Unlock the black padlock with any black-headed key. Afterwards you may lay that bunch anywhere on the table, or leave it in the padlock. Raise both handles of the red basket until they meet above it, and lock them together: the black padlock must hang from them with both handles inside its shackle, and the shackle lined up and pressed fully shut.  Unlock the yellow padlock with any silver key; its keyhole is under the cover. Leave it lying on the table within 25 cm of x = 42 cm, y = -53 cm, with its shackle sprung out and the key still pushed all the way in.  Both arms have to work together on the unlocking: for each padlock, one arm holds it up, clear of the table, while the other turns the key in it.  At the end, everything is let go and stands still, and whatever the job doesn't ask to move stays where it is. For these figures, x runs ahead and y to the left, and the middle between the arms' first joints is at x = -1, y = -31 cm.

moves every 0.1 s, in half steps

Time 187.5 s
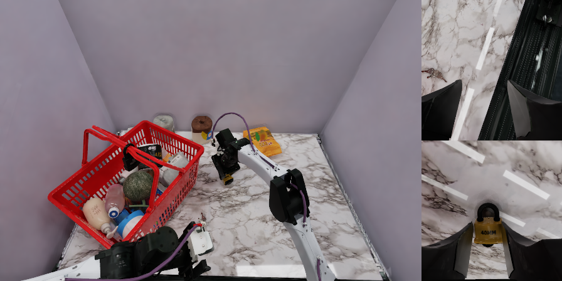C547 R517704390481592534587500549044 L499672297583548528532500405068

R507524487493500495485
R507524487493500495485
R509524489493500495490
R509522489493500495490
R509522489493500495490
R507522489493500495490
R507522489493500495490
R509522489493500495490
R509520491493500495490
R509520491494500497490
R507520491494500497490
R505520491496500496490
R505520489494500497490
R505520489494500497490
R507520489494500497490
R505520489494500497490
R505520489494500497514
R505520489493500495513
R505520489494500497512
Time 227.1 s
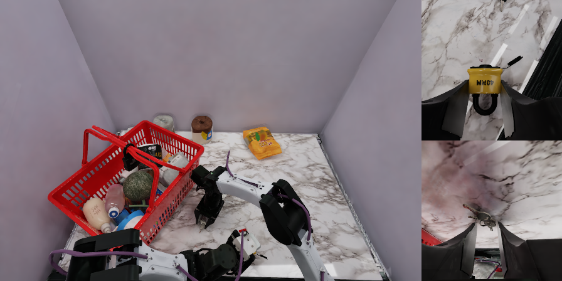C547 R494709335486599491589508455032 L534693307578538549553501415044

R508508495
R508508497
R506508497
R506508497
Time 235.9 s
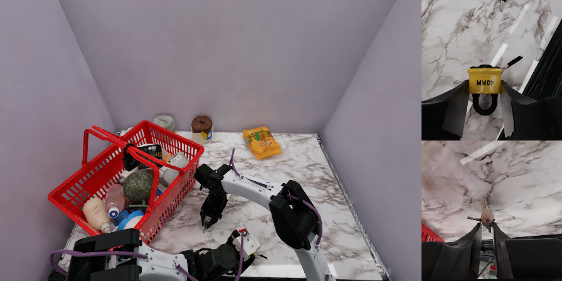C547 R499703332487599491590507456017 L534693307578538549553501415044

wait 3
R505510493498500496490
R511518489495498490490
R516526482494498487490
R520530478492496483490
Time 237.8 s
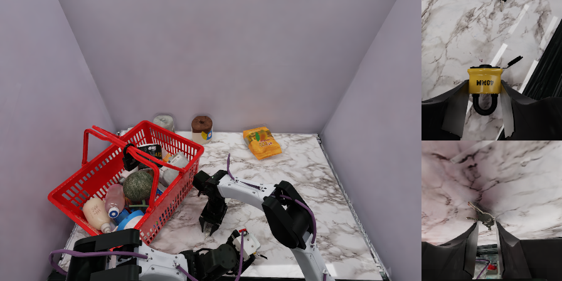C547 R500709328493599486591500459024 L534693307578538549553501415044

R511506491499502494493
R509502493
R511500495
R511500495
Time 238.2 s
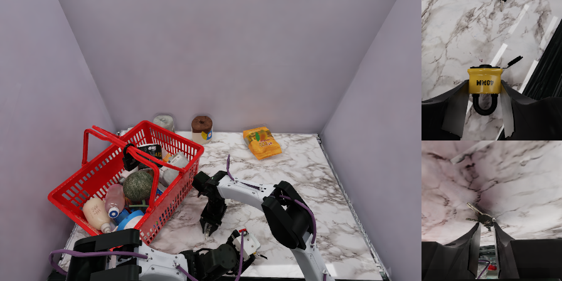C547 R500709328494599486591500458020 L534693307578538549553501415044

R511500495500500496508
R510500495500500496508
R508500497500498496506
R506500497
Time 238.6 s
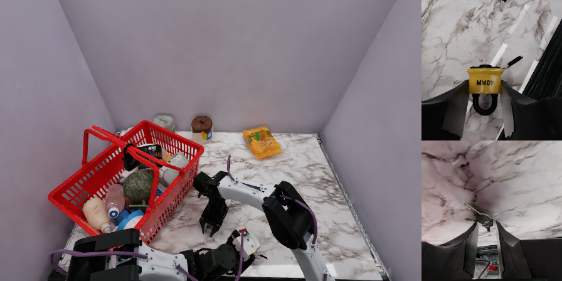C547 R501709327494599486590499457027 L534693307578538549553501415044

R506500497
R506500497
R503502494506498495500
R499502490511498493500
R497502490511500495500
R495506494508500497500
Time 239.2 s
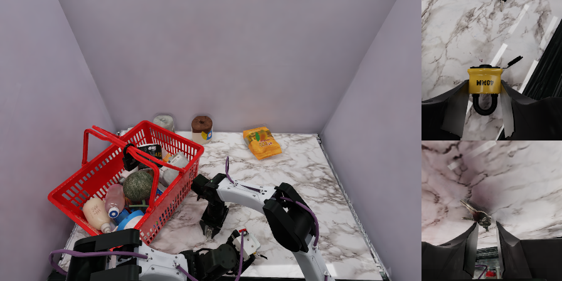C547 R502709326499599490591497459028 L534693307578538549553501415044

R492510499
R492510503
R492510503
R492510505
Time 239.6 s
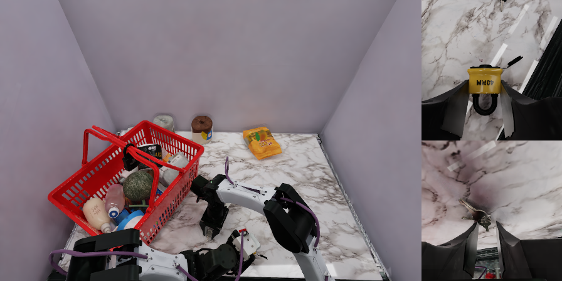C547 R502709325499600491591497459028 L534693307578538549553501415044

R492510503
R492508503
R492508503
R492508503
R492508503
R492508503
R492508503
R492508503
R492508503
R492508503
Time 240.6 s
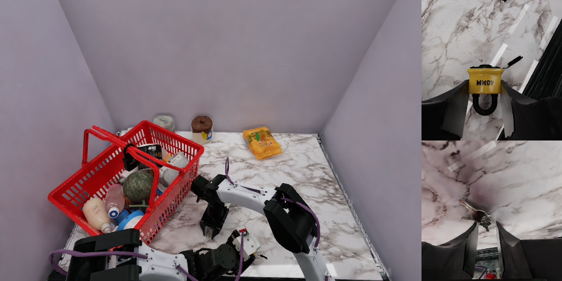C547 R502709325499600491591497459028 L534693307578538549553501415044

R492508503500502502479
R492508503500502502479
R496508502500502502485
R496508502500502500491
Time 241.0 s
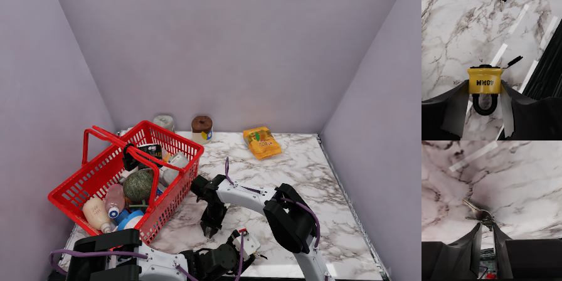C547 R501709326498600491591498458017 L534693307578538549553501415044

R498508502500502500491
R496508502500500500491
R496508502
R498508502
R496508502
R496508502
R496508502
R496508502
R496508502
R498508502
R496508502
R496508502
R496508502
R498508502
R496508502
R498500502
R498492502
R500478500
R504466498
R508452495
R509438493
R506438497
R496440502503500508490
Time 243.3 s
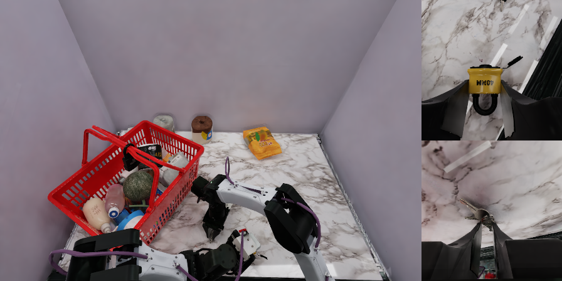C547 R504708324503599489591493458017 L534693307578538549553501415044

R489444507505500511490
R485450510505500511490
R485452510505500511490
R485454510505500511490
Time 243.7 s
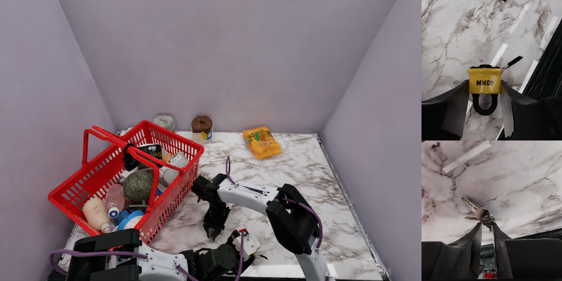C547 R504707323503599489591493458017 L534693307578538549553501415044

R483456512505500511490
R483464512503500512490
R489480507501500508490
hold
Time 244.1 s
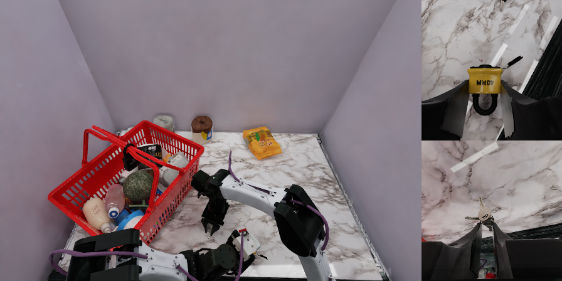C547 R502701325498600493591499458017 L534693307578538549553501415044

R502508496
R502510498
R502510498
R504510500
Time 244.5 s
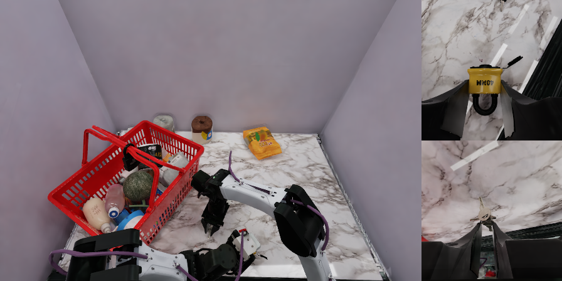C547 R502700325497600492591499458017 L534693307578538549553501415044

R504510498
R502510500
R502510500
R502510500
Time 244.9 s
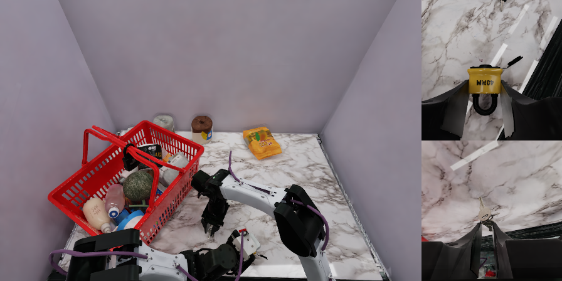C547 R502700325497600492591499458017 L534693307578538549553501415044

R502510500
R502508500
R502508498
R506488503
R509468507
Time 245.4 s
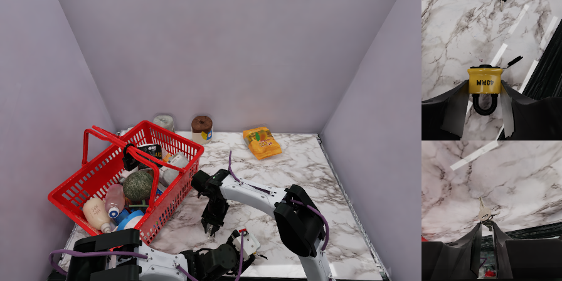C547 R502700324497600491591499459017 L534693307578538549553501415044

R531458523500506504490 L505498511503496506490
R549448541503510512490 L511496523507492513490
R566442555508514519490 L518494532512490519490
R553444542508510517490 L517494530512490517490
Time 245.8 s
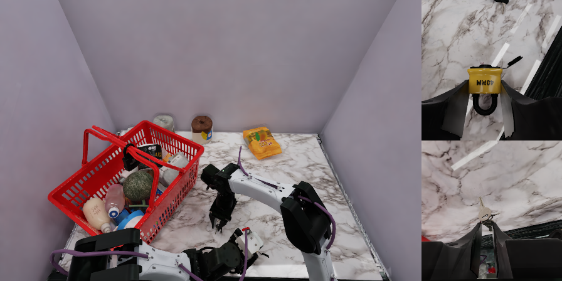C547 R510698330496599490588499453017 L536692309577539551554503416044

R545444543511510525490 L512498537515490523490
R541454544511508531490 L504506540515488530490
R551466543508510535490 L507506546516486534490
R564470553508514539490 L510500551518484536490
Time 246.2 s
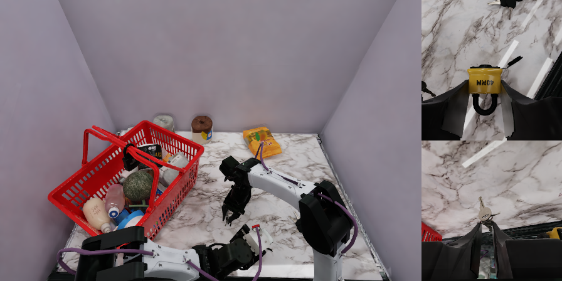C547 R520695335485598490585508447017 L540690313572542556556512418044

R565470561513514545490 L506500554518484538490
R548470553515508543490 L497504549518484536490
R547472545517508544490 L495506549518484538490
R547470545521508544490 L491506549518484540490
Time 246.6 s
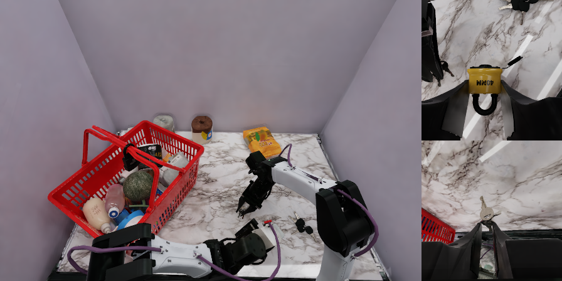C547 R532696341469595494577521439017 L543688319564545562558524422044

R544472537521506542490 L493504545516484538490
R554468536524510540490 L493498547518484538490
R554466534528510539490 L489496547518484538490
R553466528528510537490 L489496545518484538490
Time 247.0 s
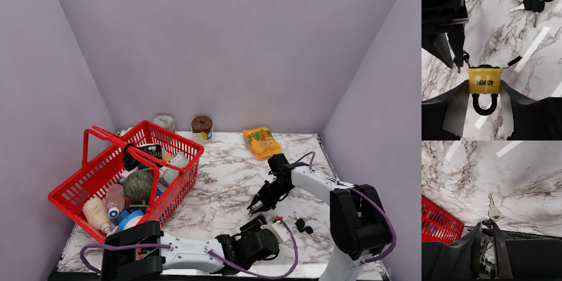C547 R543696344455589501567534434017 L545687324555548568558536427044

R549464523528510531490 L487498544516484536490
R538462520529506525490 L482500538514486535490
R527464511526504519490 L482500534513488531490
R521464510524502515490 L479502530511488529490
